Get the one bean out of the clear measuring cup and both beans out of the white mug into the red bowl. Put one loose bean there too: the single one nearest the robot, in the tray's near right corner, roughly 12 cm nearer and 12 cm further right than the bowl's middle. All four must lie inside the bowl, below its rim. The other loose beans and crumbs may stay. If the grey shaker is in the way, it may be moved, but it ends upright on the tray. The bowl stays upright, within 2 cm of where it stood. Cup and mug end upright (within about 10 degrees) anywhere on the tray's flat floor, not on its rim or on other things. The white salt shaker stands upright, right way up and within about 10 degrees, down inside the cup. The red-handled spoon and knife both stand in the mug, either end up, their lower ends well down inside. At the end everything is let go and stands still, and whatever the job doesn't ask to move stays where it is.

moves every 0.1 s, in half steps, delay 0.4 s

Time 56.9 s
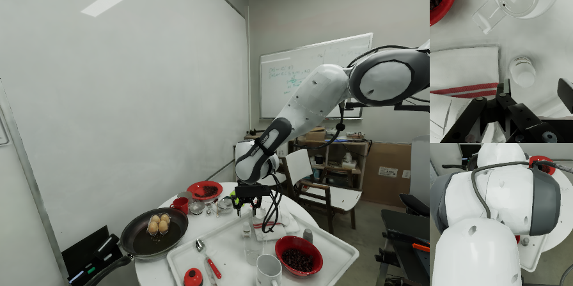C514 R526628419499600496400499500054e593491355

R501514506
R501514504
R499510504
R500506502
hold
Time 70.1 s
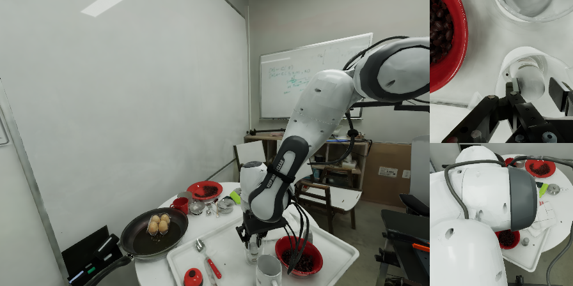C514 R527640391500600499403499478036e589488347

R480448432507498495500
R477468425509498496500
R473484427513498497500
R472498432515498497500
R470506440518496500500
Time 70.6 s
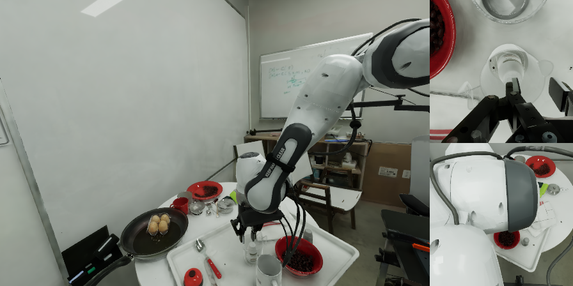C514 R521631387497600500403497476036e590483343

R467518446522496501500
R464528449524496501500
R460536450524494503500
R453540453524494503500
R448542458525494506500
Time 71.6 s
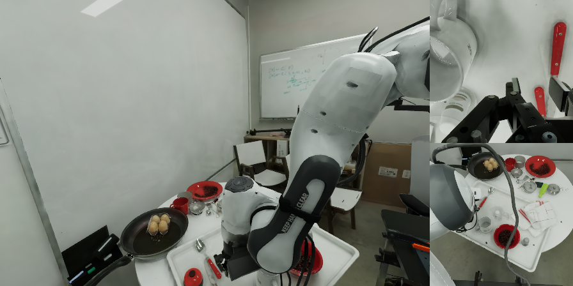C514 R505636360494599515405499468036e581488321

R472514496514498503500
R478510499512498503500
R480508500512500503500
R482508500512500503500
R482508500512498503500
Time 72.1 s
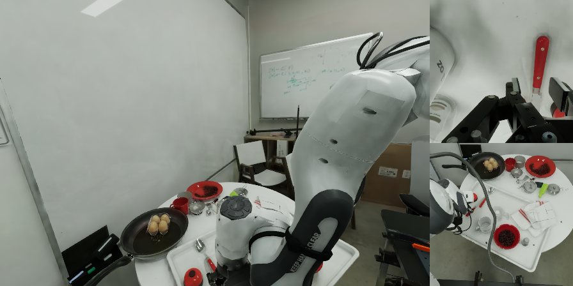C514 R499641354491597522407500464036e577495312

R482508498512498503500
R484506501510498502500
R489502504510500502500
R490498508507500504500
R494496509507500504500
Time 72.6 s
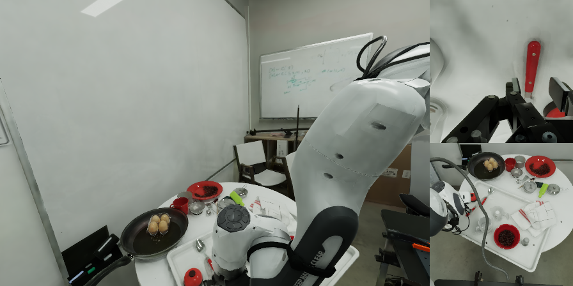C514 R497643352490596525407500463036e576499309

R494496509506502501500
R496496509506502501500
R496498507
hold
hold
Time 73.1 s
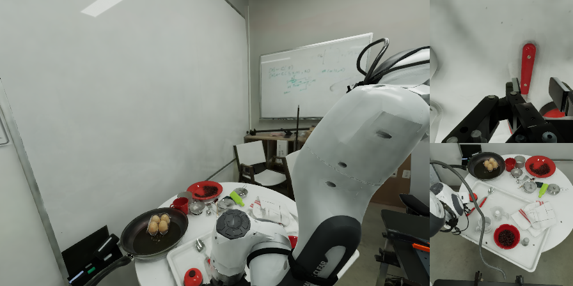C514 R495644351489596526407500462036e576500307

hold
hold
hold
hold
R502510500
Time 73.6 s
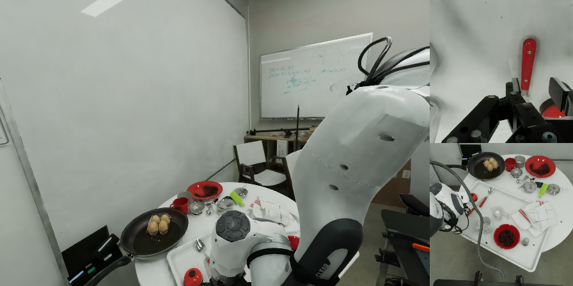C514 R495643352489595529407500463036e576501307

R502522500
R502536500
R500548500
R498552500
R496550499
R494542499
R494532499
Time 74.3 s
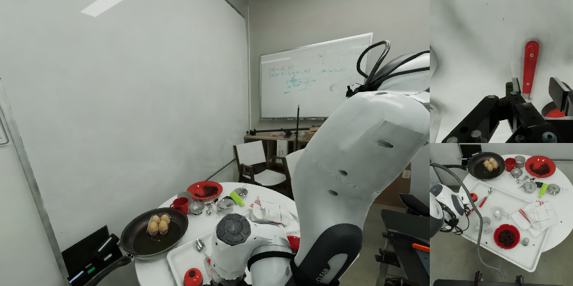C514 R495646352489595529407501463036e575503306

R494520499
R494512499
R494506499
R496504499
R498502498
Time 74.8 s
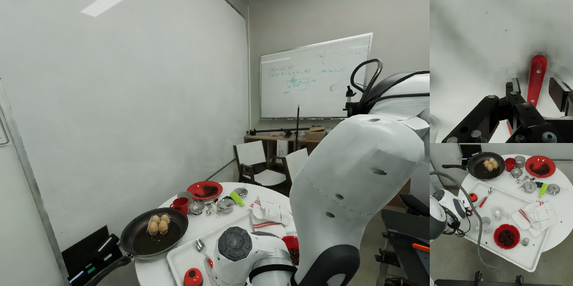C514 R496653352489595530407501462036e574509306

hold
R499504496496504501494
R499502494496502501494
R499502494498502500466
R501500496498502500470
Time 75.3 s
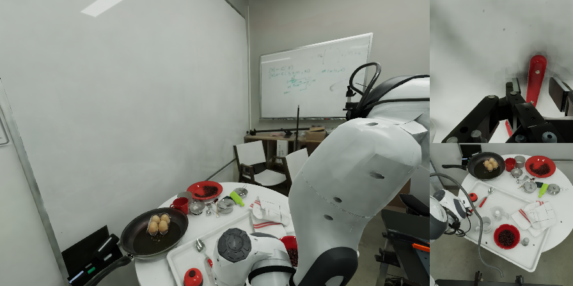C514 R495654353489595530407501462036e574510307

R500500498498500500473
R500500498500500500483
R502500498500500500485
R502500498500500498485
R502490498500500498485
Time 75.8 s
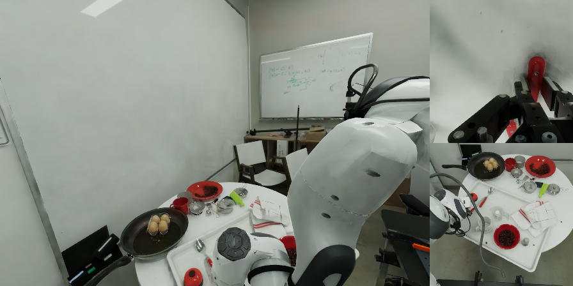C514 R495654353489595529407500464017e574510307

R502478498
R509456498498498498490
R515432499
R529412498493496494490
R546398496490496490490
R563394493485494486490
R574394489481492484490
R583396487480492481490
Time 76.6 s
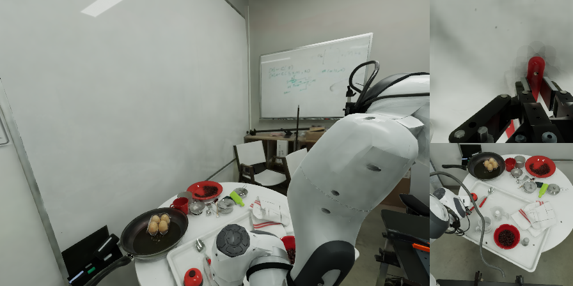C514 R494651352488595528407499464016e575508308

R589398487478490481490
R593400485476490480490
R596400484474488480490
R596402484472488480490
R594402484472488480490
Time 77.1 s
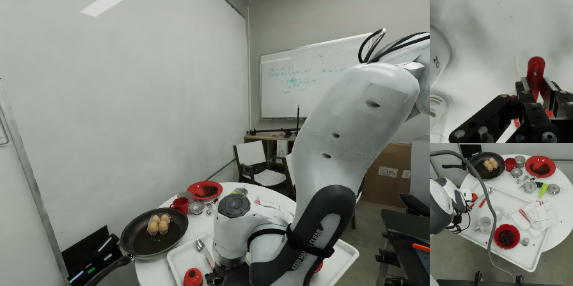C514 R499636353491598520408500461016e579492313

R594404484472488480490
R592406483472488480490
R592410481472488480490
R592412483472488480490
R594412484470486479490
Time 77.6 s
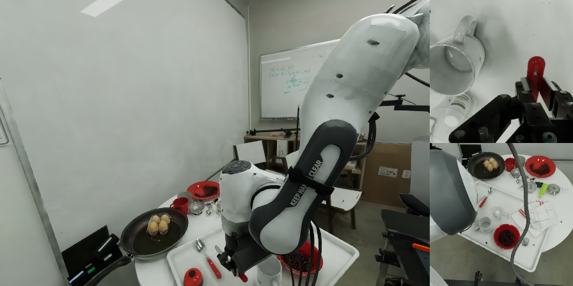C514 R510622352501600504411503455016e588476323

R593412485470486479490
R595416486468486479490
R595418486468486479490
R595428486466486478490
R595434486464486478490
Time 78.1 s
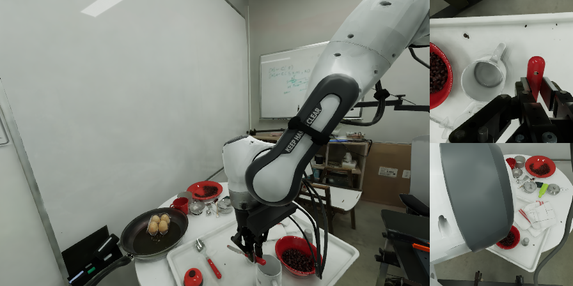C514 R523608350513598487415504448016e598465329

R583448487468488479490
R567462492473490482490
R548472494479492485490
R536478495482494488490
R528482496486496489490
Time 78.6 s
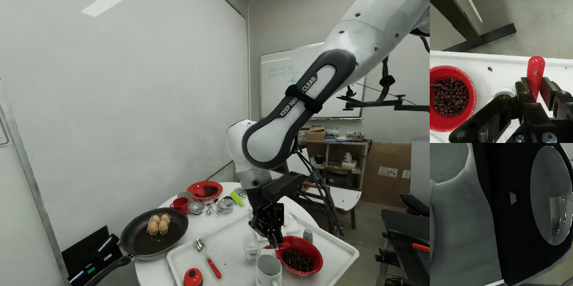C514 R538596348528591468421503439016e605460332

R525488499488496489490
R524492501488496489490
R524496501486496489490
R520498502488496491490
R514498503492498492490
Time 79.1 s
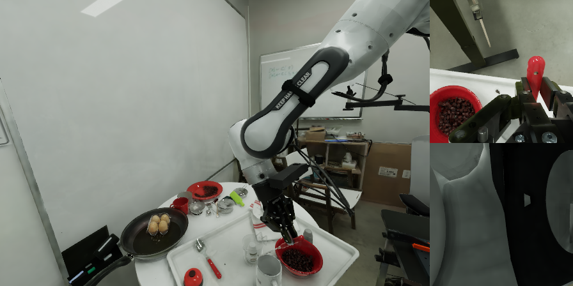C514 R545591346536584459424501435016e606460335

R509498504495500495490
R505496503
R505494503
R505494503
R505494505
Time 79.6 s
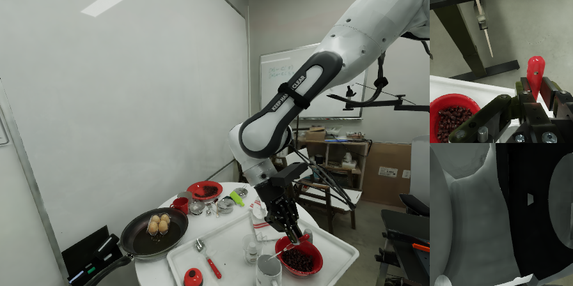C514 R549591346540580455426499433016e605461336

R505496505
R503498505
R502500502
hold
hold
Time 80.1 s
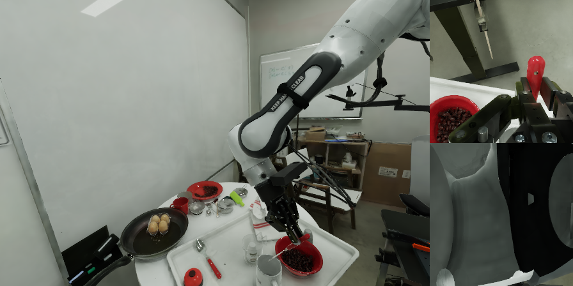C514 R549591346540579454426499433016e605461337

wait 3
R499510504
R497520505
R494538509
R491554512
R486568515
R484578519
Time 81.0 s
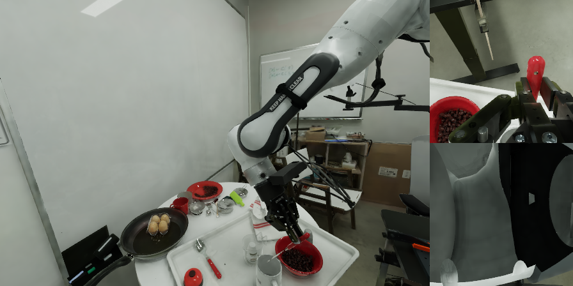C514 R549591346541579453425499433016e605462337

R481582522
R483580523
R485562521
R486552519
R486544519
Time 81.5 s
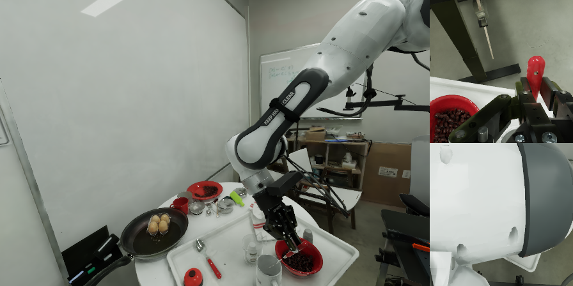C514 R548599347542578453425500434016e600467339

R486540517503498505490
R490532516503496505490
R492530517503496505490
R492528517503496505490
R492528517503496505490
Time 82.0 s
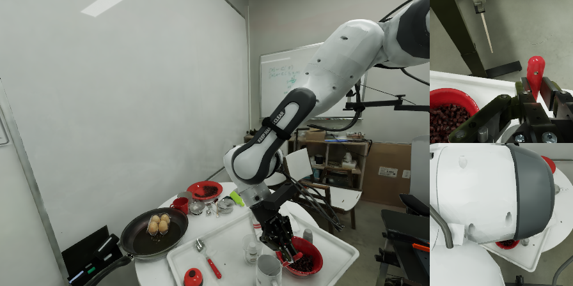C514 R547609348542577453425501434016e596473342

R495526515503496505490
R495526515503496505490
R495526515503496507490
R497522516503496507490
R497518514503496507490
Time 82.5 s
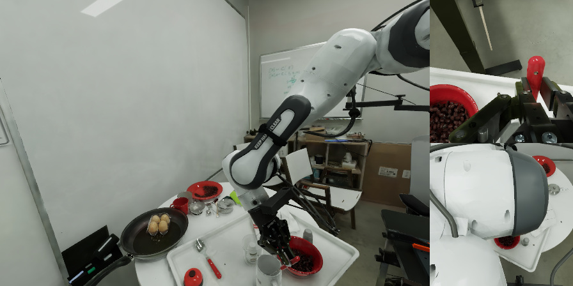C514 R546613349543577452424501435016e594477343

R497514514503496505490
R497512512503496505490
R497510512503496505515
R499508512503496505515
R500508510503496505515
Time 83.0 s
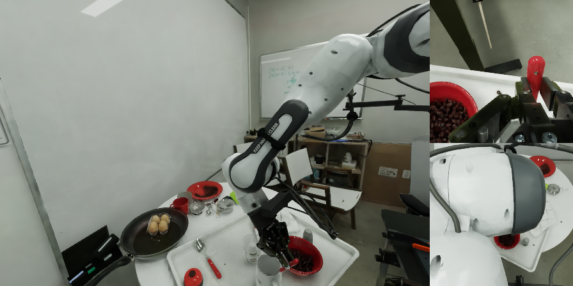C514 R545615349542577452424501435016e593478344

R503506507502498502507
R503504503
R504502501
hold
hold
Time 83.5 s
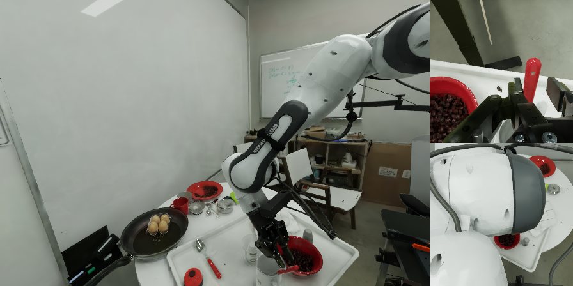C514 R544616351542578454425500434031e593479344

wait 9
R498490502
R495484505
R489470512
R484456517
R476440524
R472428527500500500500
R460430532504500501500
R454434535506502501500
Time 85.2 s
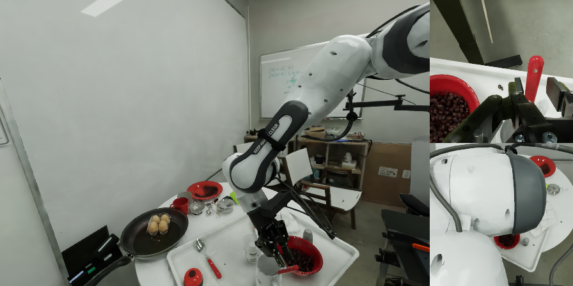C514 R544616352541579454425500434030e593478344

R441456538513504505500
R432476540517506508500
R428500540522506511500
R422520538526506514500
R421538534530508515500
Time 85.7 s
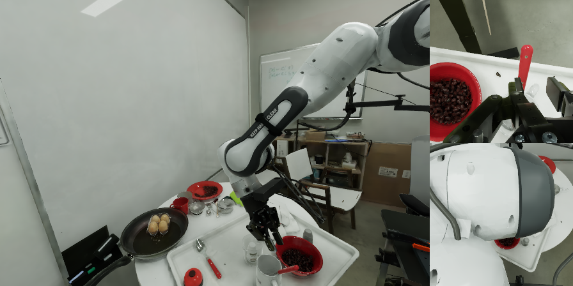C514 R538606357537582456425499433030e595475344

R419552532533508517500
R422562530535508518500
R424568529535510520500
R430572528535510520500
R435574527535510520500
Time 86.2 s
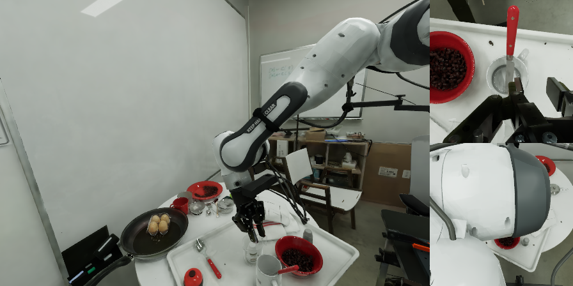C514 R525606364527591467423499436030e594476342

R439574526535510520500
R440574524535510520500
R440574522533510519500
R440576522533510519500
R440576522533510519500
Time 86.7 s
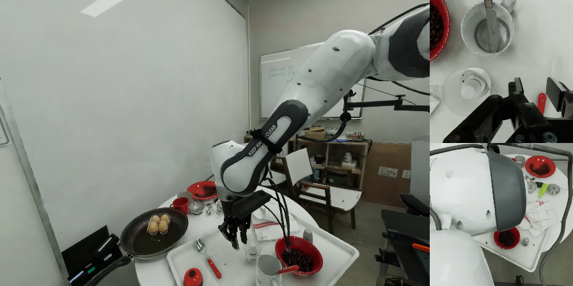C514 R511618370511598487421501439030e589481339

R442570522531510519500
R451558518526508514500
R453550518522508513500
R455542519518506510500
R457538517516506510500
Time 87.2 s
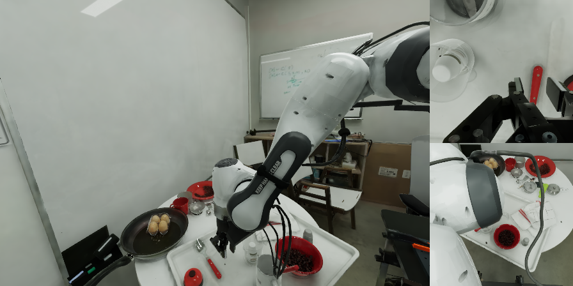C514 R501630374496600506418500443030e583489334

R462536514515506507500
R469532512511506506500
R472528508511504505500
R474526509509504504500
R474526509509504504500
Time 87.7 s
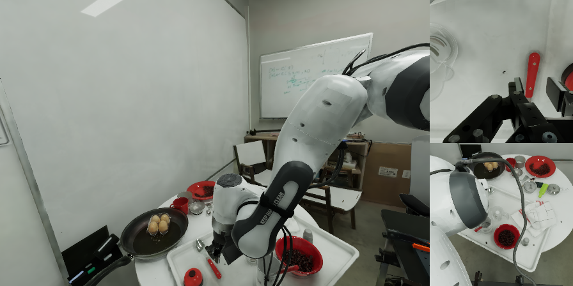C514 R495637376488598518416500446030e579497329

R474526507509504504500
R476526505507504504500
R481522502506504501500
R485518501
R487514501
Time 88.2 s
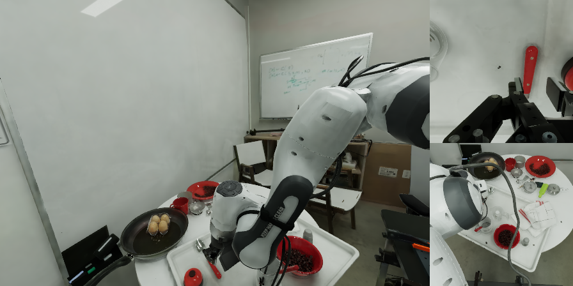C514 R492640378485596523415500447030e577502326

R487512501
R490512500
R492512498
R496510499
R500506500
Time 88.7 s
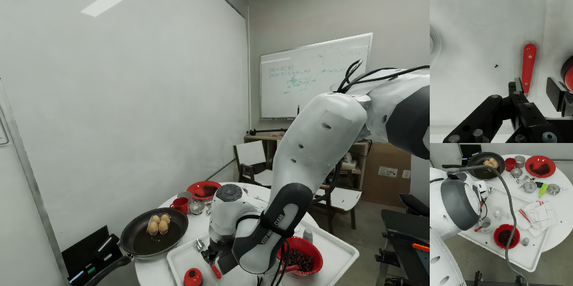C514 R491642378484595525415500447030e576504325

hold
hold
R504496501
R502498498
R503498497
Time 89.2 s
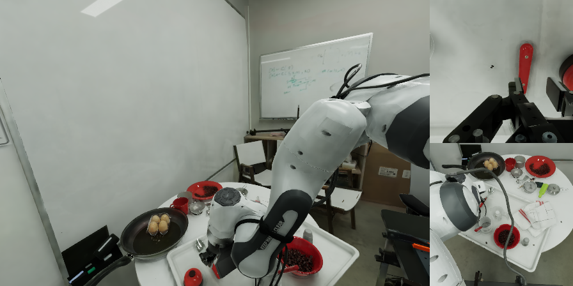C514 R489643378484595527415500448030e575507324

R503498497
R503498497
R503498497
R503498497
R503498497
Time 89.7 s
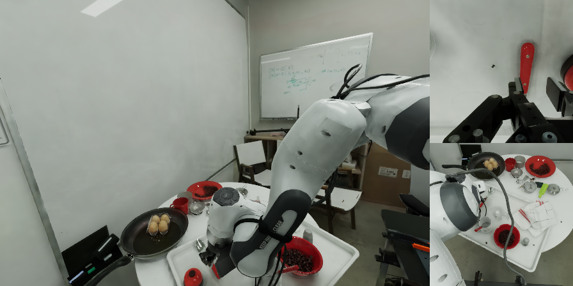C514 R489643379485595527414501448030e575507324

R503498497
R503498497
R502498498
R502498498
R502498498
R502498498
R502498498
R505508497
R505520495
R507536495500498500500
R507550497
R502556500
R497558503
R487550505501498506500
R480544508502498509500
R476534509502498509500
R476526509502500509500
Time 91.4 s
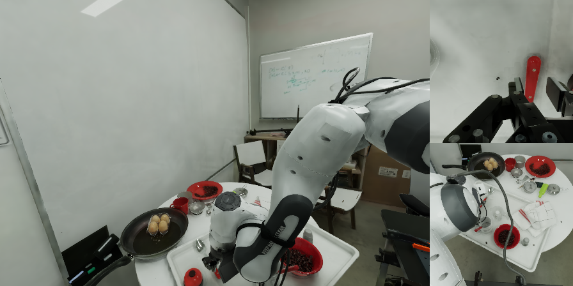C514 R493648377487596526415502448030e575509324

R476520509502500509500
R477516509502500509500
R477516509500500508500
R479516510500500508500
R484516509501500506500
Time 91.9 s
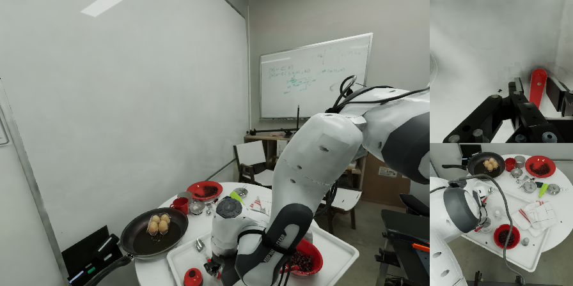C514 R493652377487596526415503448030e575512324

R489512506
R491508502502500502470
R494502499500500502470
R498498498500500500473
R500496498500500500482
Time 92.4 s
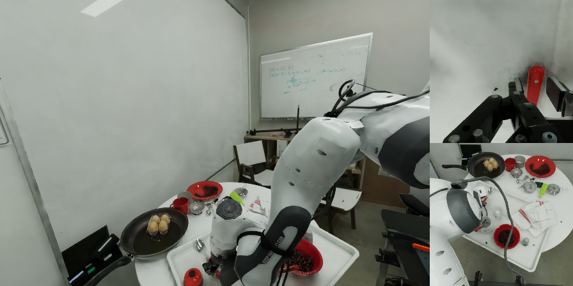C514 R491654378485595526415501448030e575515325

R502496498500500500484
R504496499500500500484
R504486499500500500484
R504474499
R511452498499496494490
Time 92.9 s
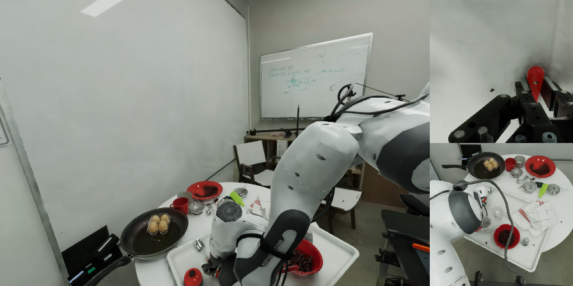C514 R490655378484595527415500448016e575516325

R515430497498494489490
R530412494496488479490
R545400489497482469490
R558396486494474460490
R565396481494470454490
R570404480492468451490
R570412478492466451490
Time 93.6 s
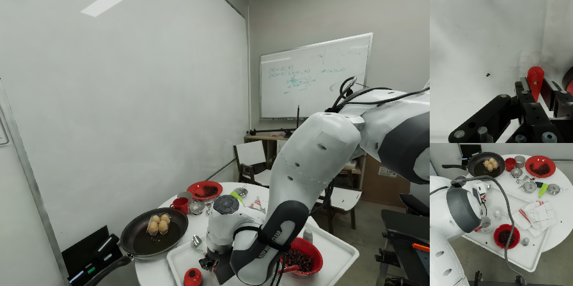C514 R488648378485595526416501446016e575511325

R570418478492466451490
R570424480493464449490
R565426481493466449490
R559428484492466451490
R552428487492466451490
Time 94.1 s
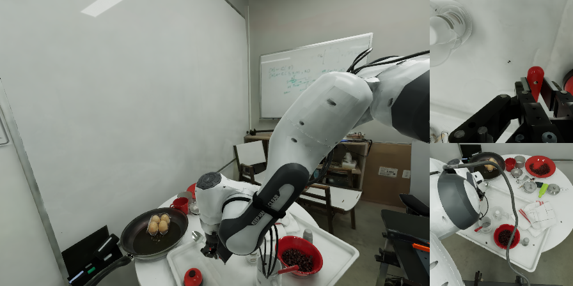C514 R495632377505597523429520432016e578498325

R550430488494466454490
R548430488494464452490
R548428488494464452490
R548428488494464452490
R546430487494466452490
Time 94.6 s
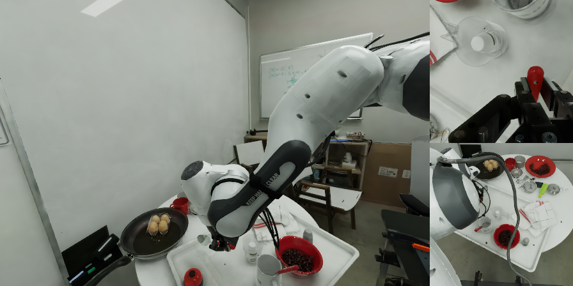C514 R504621374528593523452534419016e579493324

R548430488494466452490
R547432490494466452490
R545434489496466452490
R545436491496466452490
R543440491496466452490
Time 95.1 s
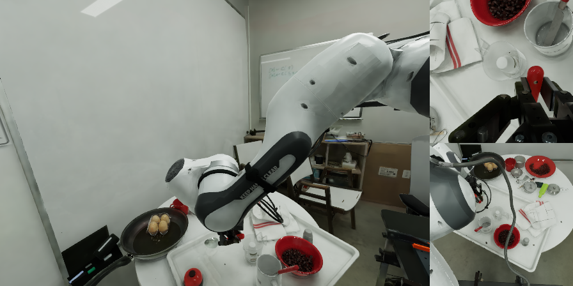C514 R512610372548584527480540411016e579492323

R541442490496466452490
R541444490496466452490
R541444490496466452490
R539446492496466452490
R539448492496466452490
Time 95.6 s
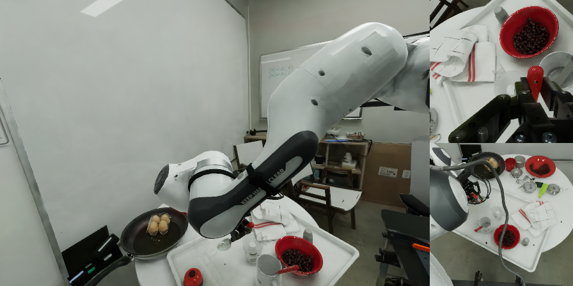C514 R520599370563569536510538408016e579493319

R541452490495466450490
R545454491495466450490
R547462492497468450490
R545468491496470452490
R536476494498478463490
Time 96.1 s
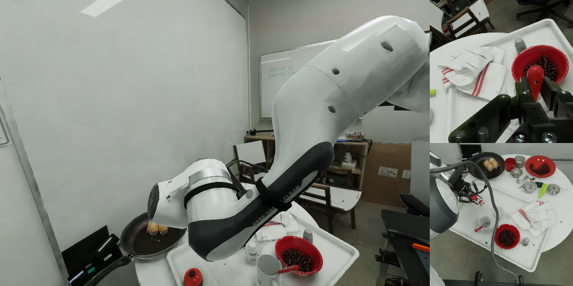C514 R526591368570552548538529412016e578493314

R532482495499480467490
R529486496499482469490
R529490498499480469490
R523490497499486475490
R521492496501486478490
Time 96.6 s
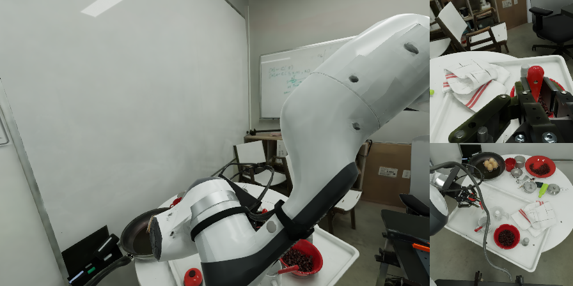C514 R532587366572536560559514421016e578494310

R521492496501486478490
R519490498500488480490
R515488497501492486490
R513486499502496490490
R510484500502498492490
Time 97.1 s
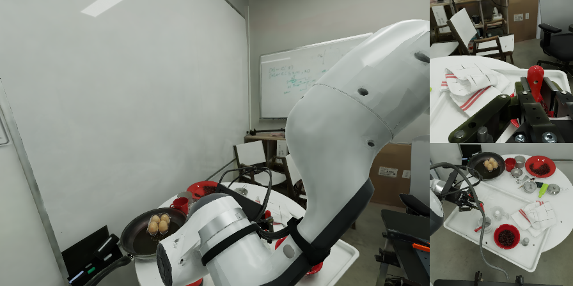C514 R534588366570528566568505426016e578494307

R508482500502498492490
R508482500502498492490
R508486500
R506490499
R504492499
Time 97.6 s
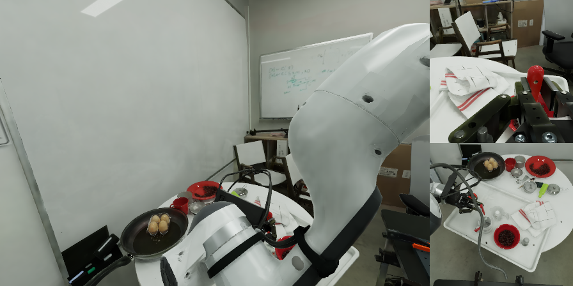C514 R535589366569525568570501429016e578495306

R502494498
R502494500
R502496500
R502496502
hold
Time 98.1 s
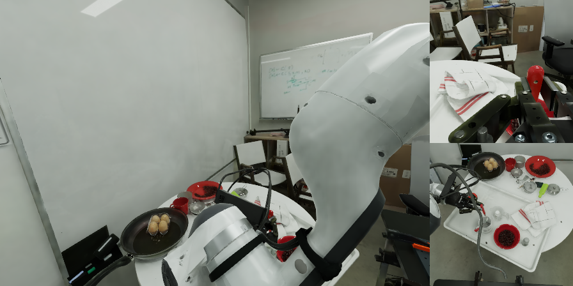C514 R536588366569522569571500429016e578495306

hold
hold
hold
hold
hold
R498512502
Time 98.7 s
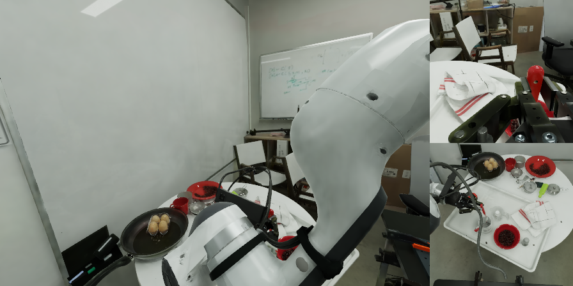C514 R537587366569522569571500429017e578494306

R498524502
R498542502
R498560502497500503490
R498580502
R497590503
R498596502499502506490
R494594501498504508490
R490576498498504508490
R489568495498506508490
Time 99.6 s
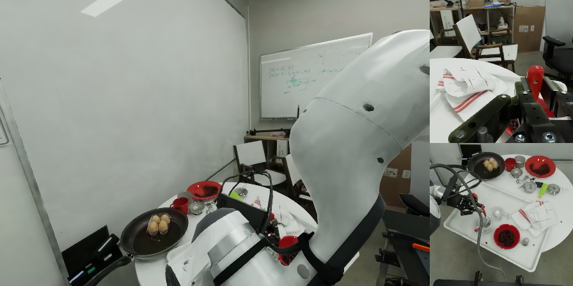C514 R538591366568522570572498430017e577496306

R487562493498506508490
R489568494498506510490
R493566494498506508490
R493560492498506508490
R492554492496506507490
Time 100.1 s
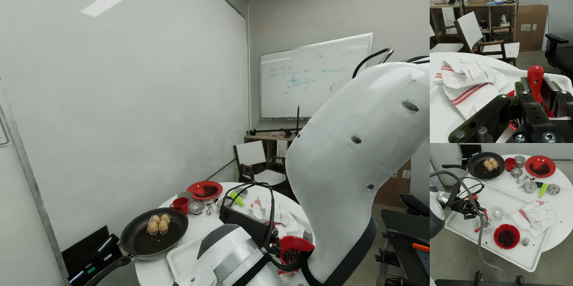C514 R538600367568522571573498431016e576502306

R492550490496506507490
R492546490496506509490
R492546490496508509490
R492546490498508510490
R492542492498508508490
